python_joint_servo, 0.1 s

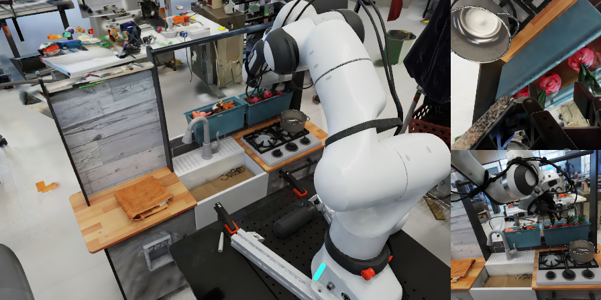R joints -10 55 -17 -83 7 164 22, 755 -341 353, 37 -31 -88, 69 72 4, 44. Camera -240 464 1072, 66 -39 -64, -51 -86 0
arm.servo_j([-0.173, 0.962, -0.288, -1.445, 0.121, 2.864, 0.382])
arm.gripper.move(0.044)

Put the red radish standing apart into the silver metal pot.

arm.servo_j([-0.325, 0.900, -0.064, -1.545, 0.022, 3.052, 0.005])
